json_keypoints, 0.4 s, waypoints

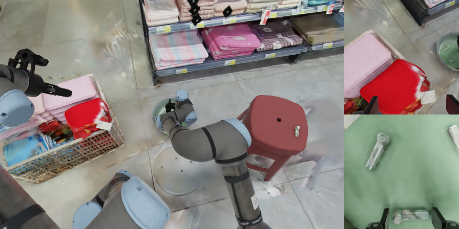R 681 77 20, 0 -1 -100, 99 14 0, 59. L 374 486 604, 48 0 -88, 0 -100 0, 87. Camera 87 -38 1171, 47 14 -87, 28 -96 0
{"right": {"points": [680.6, 77.7, 140.5, 641.9, 71.5, 20.4, 719.9, 82.5, 20.5]}, "left": {"points": [316.8, 486.3, 709.2, 374.4, 432.5, 604.1, 374.1, 539.6, 603.7]}}

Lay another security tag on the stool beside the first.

{"right": {"points": [680.2, 77.6, 140.6, 661.6, 74.0, 20.5, 699.8, 79.8, 20.6]}}
